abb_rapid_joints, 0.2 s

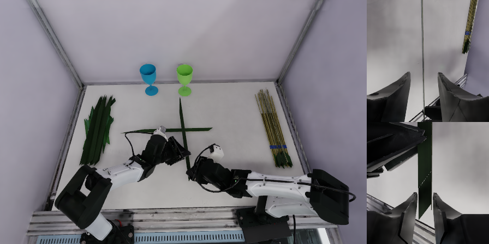R joints 60 66 26 -1 22 67, 191 -51 101, 69 42 -59, -4 -79 -61, 21. L joints -43 96 43 18 11 -61, 274 -29 98, 47 -69 -55, -1 -63 78, 37. Camera -132 26 985, 54 -7 -84, -14 -99 -1
T_ROB_R: MoveAbsJ [59.6,65.9,26.5,-0.8,22.3,66.8], vmax, fine, tool0;
T_ROB_R: g_MoveTo 20.7;
T_ROB_L: MoveAbsJ [-42.7,95.9,43.5,17.7,11.4,-61.3], vmax, fine, tool0;
T_ROB_L: g_MoveTo 36.7;

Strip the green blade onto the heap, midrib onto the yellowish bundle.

T_ROB_R: MoveAbsJ [59.5,66.0,26.5,-1.1,22.0,67.2], vmax, fine, tool0;
T_ROB_R: g_MoveTo 10.6;
T_ROB_L: g_MoveTo 15.4;
